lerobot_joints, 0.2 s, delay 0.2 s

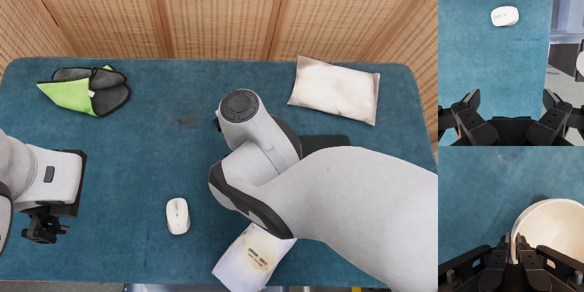R joints 14 16 5 -131 -22 147 -38, 515 -101 87, 8 -17 -98, 49 -85 19, 6. L joints 0 -41 1 -153 1 112 44, 332 258 312, 1 1 -100, -100 -2 -1, 85. Camera 227 -11 868, 37 -1 -93, 2 -100 2
{"right_j1.pos": 13.5, "right_j2.pos": 16.5, "right_j3.pos": 4.6, "right_j4.pos": -130.9, "right_j5.pos": -22.5, "right_j6.pos": 147.0, "right_j7.pos": -37.8, "right_grip.pos": 7, "left_j1.pos": 0.4, "left_j2.pos": -40.9, "left_j3.pos": 0.8, "left_j4.pos": -152.7, "left_j5.pos": 0.9, "left_j6.pos": 112.2, "left_j7.pos": 44.4, "left_grip.pos": 100}

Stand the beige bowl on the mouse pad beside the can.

{"right_j1.pos": 10.4, "right_j2.pos": 11.4, "right_j3.pos": 2.4, "right_j4.pos": -139.3, "right_j5.pos": -23.5, "right_j6.pos": 151.4, "right_j7.pos": -39.8, "right_grip.pos": 0, "left_j1.pos": 0.4, "left_j2.pos": -40.9, "left_j3.pos": 0.8, "left_j4.pos": -152.7, "left_j5.pos": 0.9, "left_j6.pos": 112.2, "left_j7.pos": 44.4, "left_grip.pos": 100}
